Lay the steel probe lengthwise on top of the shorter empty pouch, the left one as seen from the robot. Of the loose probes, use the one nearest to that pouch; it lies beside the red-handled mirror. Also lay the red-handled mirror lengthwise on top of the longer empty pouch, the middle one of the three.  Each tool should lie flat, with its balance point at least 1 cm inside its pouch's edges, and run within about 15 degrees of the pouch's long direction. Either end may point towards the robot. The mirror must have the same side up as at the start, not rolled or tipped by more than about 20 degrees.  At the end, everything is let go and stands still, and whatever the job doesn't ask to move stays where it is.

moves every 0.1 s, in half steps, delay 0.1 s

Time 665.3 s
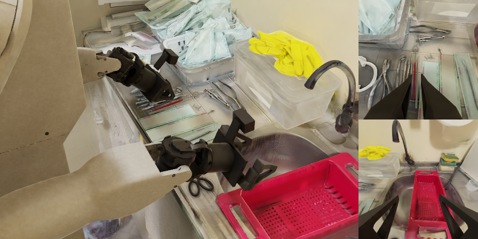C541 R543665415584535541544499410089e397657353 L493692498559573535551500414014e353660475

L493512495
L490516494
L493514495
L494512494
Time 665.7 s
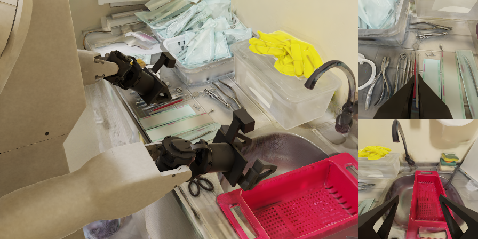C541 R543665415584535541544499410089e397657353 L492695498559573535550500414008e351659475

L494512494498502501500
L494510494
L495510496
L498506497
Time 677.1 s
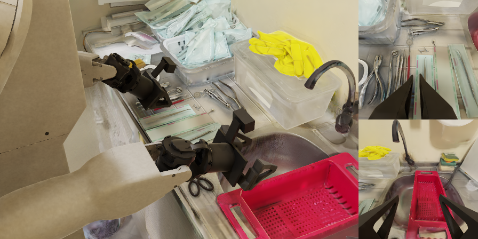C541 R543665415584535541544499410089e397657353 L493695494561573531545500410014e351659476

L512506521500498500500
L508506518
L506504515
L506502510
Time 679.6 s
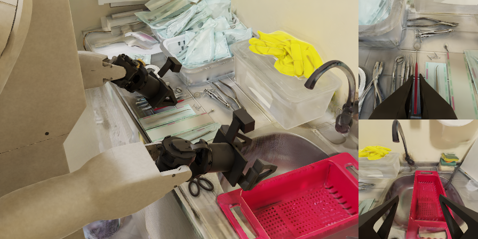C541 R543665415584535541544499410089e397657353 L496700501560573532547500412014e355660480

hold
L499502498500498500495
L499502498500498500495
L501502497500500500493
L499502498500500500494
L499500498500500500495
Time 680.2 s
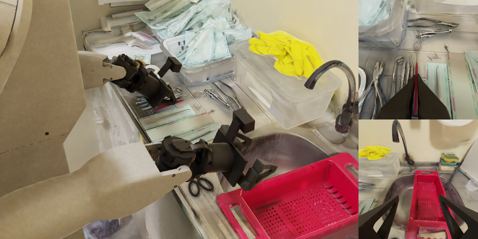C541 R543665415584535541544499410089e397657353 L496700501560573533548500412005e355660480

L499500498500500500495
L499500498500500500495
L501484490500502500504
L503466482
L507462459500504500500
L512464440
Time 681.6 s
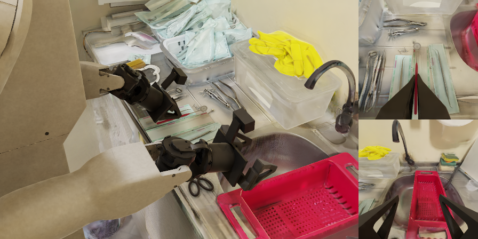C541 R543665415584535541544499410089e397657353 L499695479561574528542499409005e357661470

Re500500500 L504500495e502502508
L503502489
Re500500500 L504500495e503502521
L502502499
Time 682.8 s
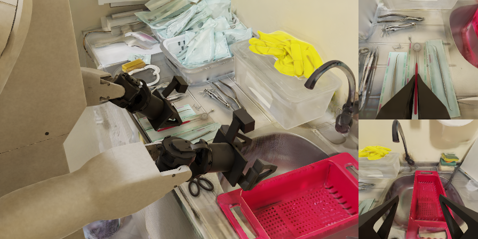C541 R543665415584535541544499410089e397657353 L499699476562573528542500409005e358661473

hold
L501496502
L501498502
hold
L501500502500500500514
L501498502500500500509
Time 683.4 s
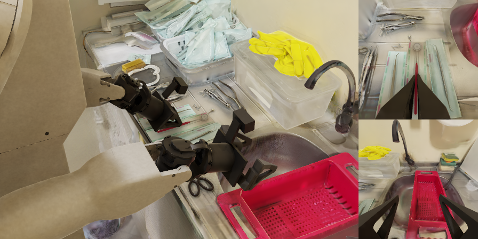C541 R543665415584535541544499410089e397657353 L499699476562573528542500409009e358661473

hold
hold
hold
hold
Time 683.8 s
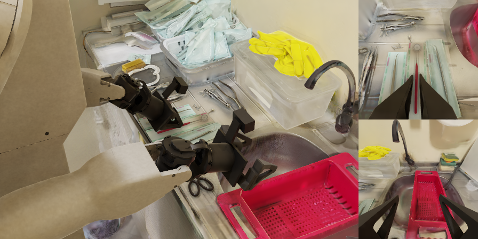C541 R543665415584535541544499410089e397657353 L500699476562573528542500409014e358661473

L500490500
L500478500
L498450508505502493540
L497430518507502484540
L489418541510502481540
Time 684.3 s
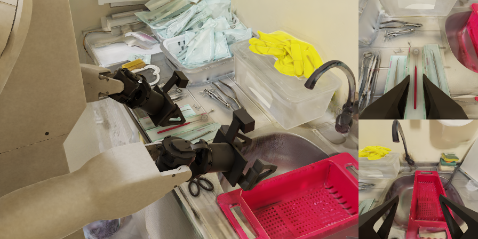C541 R543665415584535541544499410089e397657353 L501691476565571528541499409038e357661474

L481422559510502481540e457482529
L483458542507500489529e468488512
L487494510502498499512
L494510482
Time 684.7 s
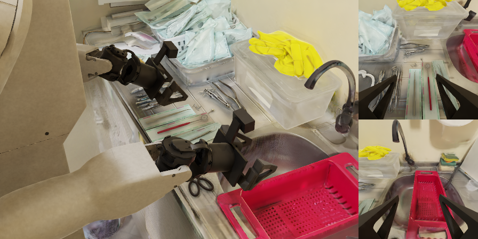C541 R543665415584535541544499410089e397657353 L499678486573560533541501409088e352659479

L498504497
hold
hold
hold
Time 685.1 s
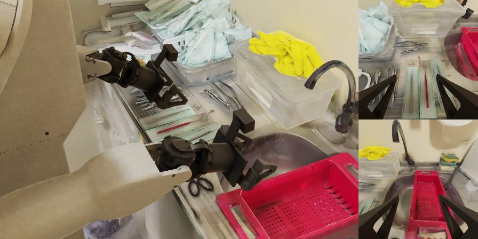C541 R543665415584535541544499410089e397657353 L499679485572561532540500408089e352659479

hold
hold
hold
hold
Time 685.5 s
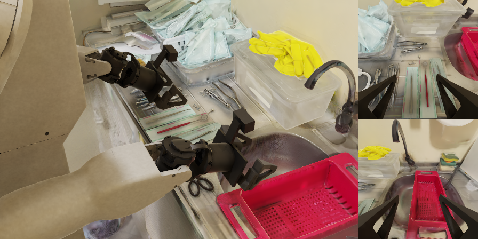C541 R543665415584535541544499410089e397657353 L498679485572561532540500408089e352659479

hold
hold
hold
hold
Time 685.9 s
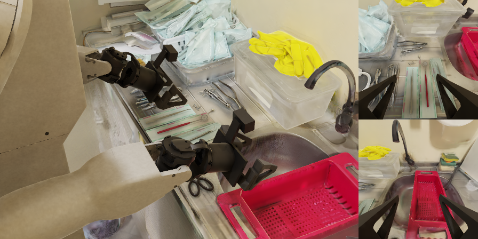C541 R543665415584535541544499410089e397657353 L498679485572561532540500408089e352659479

hold
hold
hold
hold
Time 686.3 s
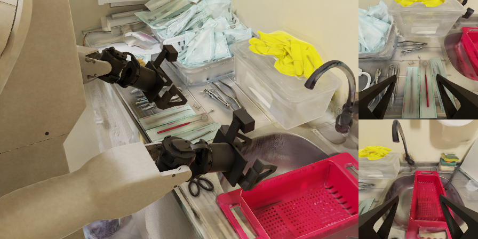C541 R543665415584535541544499410089e397657353 L498679485572561532540500408089e352659479

done
